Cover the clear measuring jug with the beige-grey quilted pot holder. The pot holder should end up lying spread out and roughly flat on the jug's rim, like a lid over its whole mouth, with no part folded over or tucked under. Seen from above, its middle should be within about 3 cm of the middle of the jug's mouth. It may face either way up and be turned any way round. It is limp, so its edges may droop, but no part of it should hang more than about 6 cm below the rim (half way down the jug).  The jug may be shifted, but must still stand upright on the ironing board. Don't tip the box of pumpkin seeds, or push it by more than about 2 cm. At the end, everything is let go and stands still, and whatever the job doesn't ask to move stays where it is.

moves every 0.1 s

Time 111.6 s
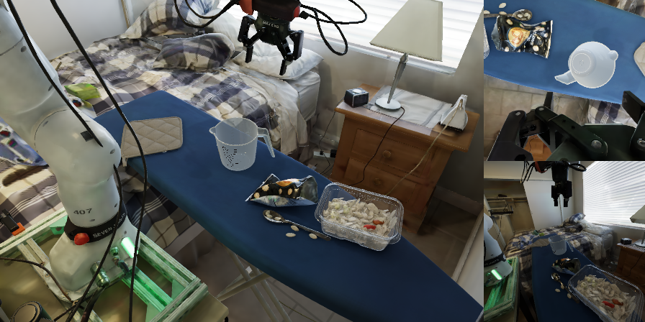C539 R510586435486599502414487550088e418510370

R492500502500501500460
R484501505500502500460
R465503510499506499460
R449504514500510498465
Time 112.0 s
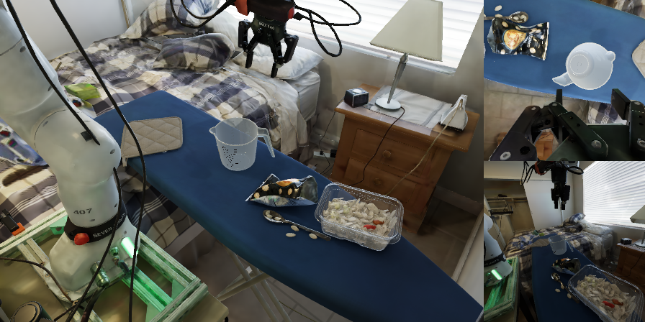C539 R506587437485599500416487553061e416510370

R431508518500515497474
R421512520500519495485
R416519520501523494494
R415524519501525493500
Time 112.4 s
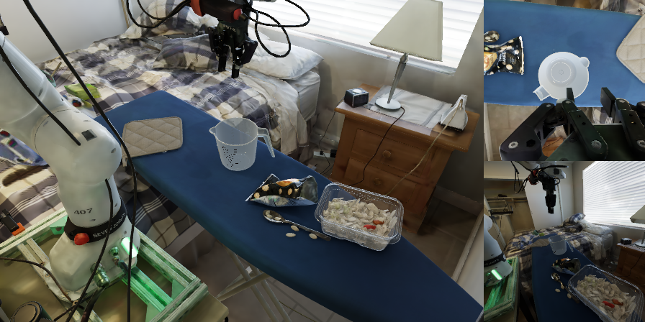C539 R484591444487599499426491567040e407511363

R418530517501527493500
R420534516501529493500
R424538515501529494500
R426541515501529494500
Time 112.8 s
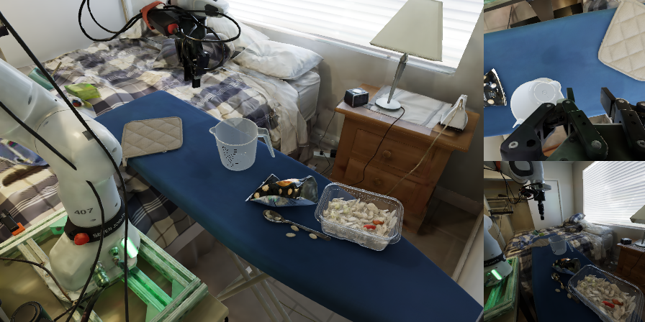C539 R460601451492600500447496584040e396514356

R429544514500528494500
R432546514500527494500
R435549514500525494500
R439552514501523495500
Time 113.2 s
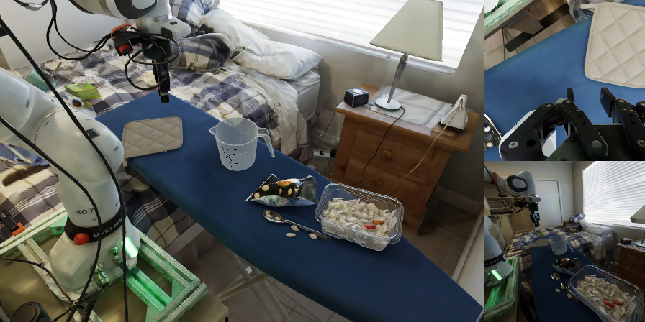C539 R439616457497600499469500595040e390516354

R448550512501517496500
R456548511501512497500
R469539509501507499500
R478531509501505500500
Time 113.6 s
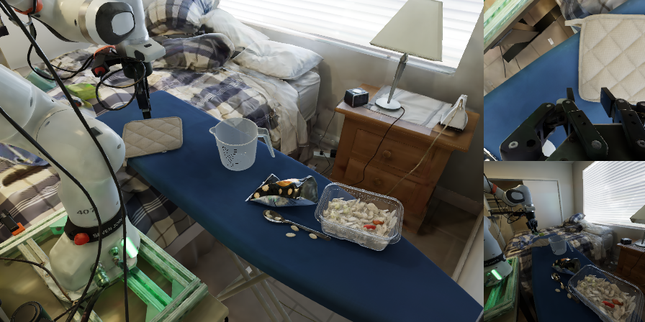C539 R426629459501600499480502598040e389516356

R488519507501503501500
R493510506502502501500
R496505505
R496503504
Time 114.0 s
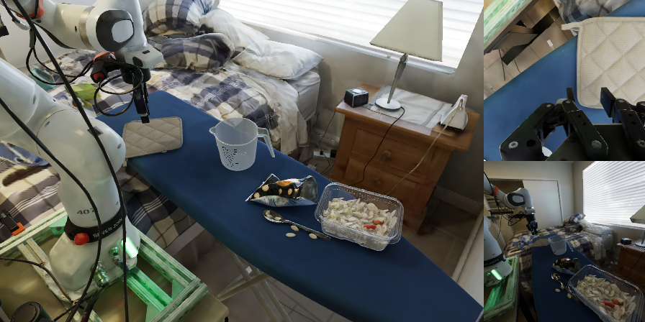C539 R424632460500600499481501598040e390515358

R496502503
R496502503
R497502502
R499501501
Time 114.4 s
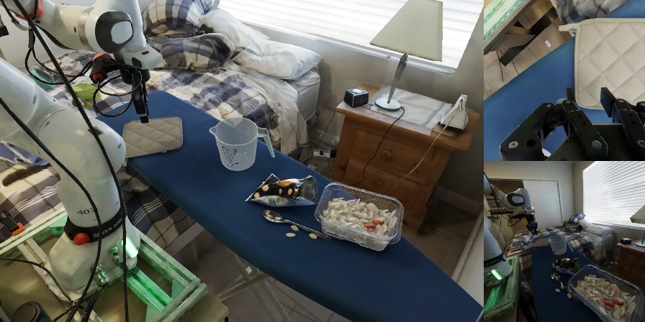C539 R424632460500600500481500598040e390515358

hold
hold
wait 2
R499507499
R499515499
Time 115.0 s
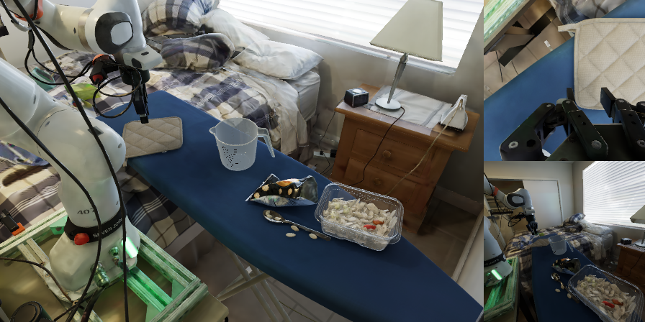C539 R423633461500600501482499598040e391515358

R498531498499501500500
R498544497
R498553497
R499558498
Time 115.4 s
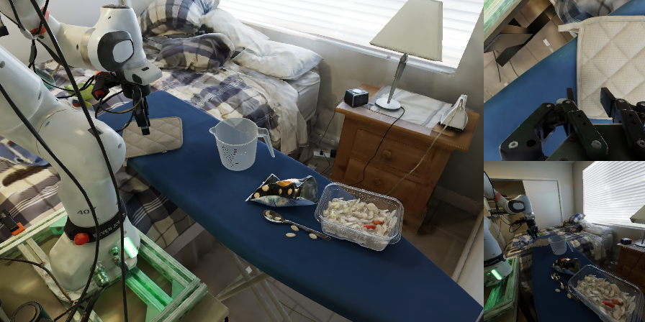C539 R423644460502600501482499598040e394513365

R499552500
R500546501
R501536502
R502528503
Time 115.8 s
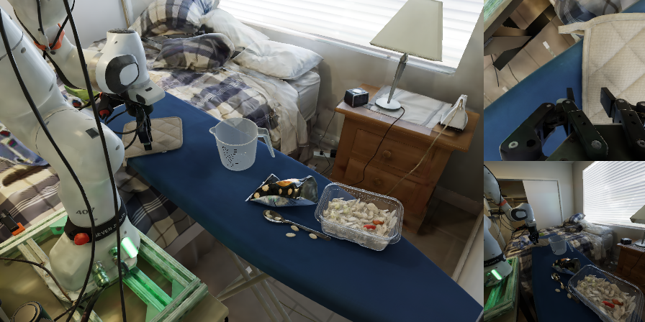C539 R422657459500600501483499599040e401511378

R502522502
R502517502
R502511502
R503506502
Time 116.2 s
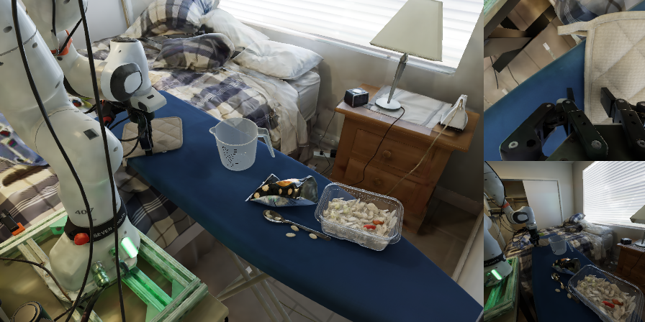C539 R422662459499600500484500599040e405511384

R503503502
R504501503
R504500503
R504500503
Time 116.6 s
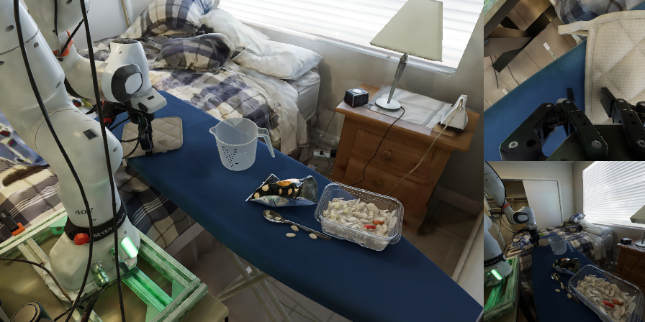C539 R422663459500600500483500599040e406511385

R503500503
R501500502
hold
hold
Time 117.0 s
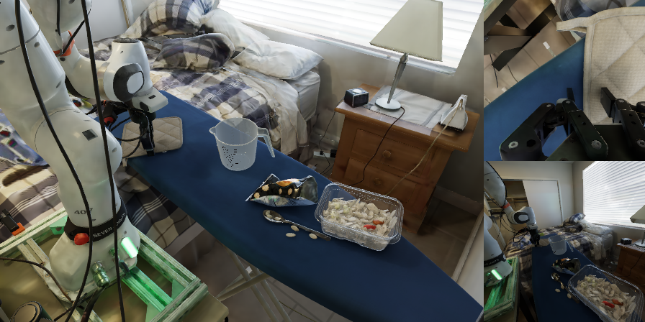C539 R423663460500600500483500599040e406511386

hold
hold
hold
hold
R500500499500501500461
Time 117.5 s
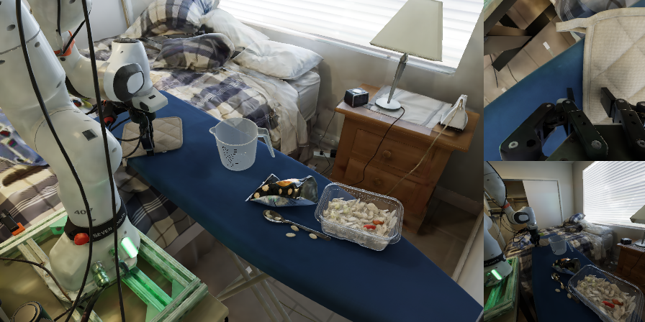C539 R423663460500600500483500599038e406511386

R500500499500501500461
R500501499500500500464
R500501499500500500474
R500502499500500500483
